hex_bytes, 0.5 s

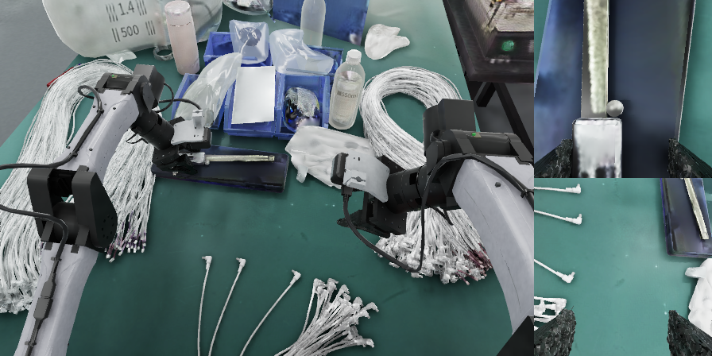R 128 521 355, -60 74 30, 20 -22 95, 59. L -167 675 583, 50 86 8, -2 10 -99, 57. Camera 716, 0 79 62, 100 0 0

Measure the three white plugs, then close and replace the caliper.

8008008008008008005B685E8C55838117FE8055EF
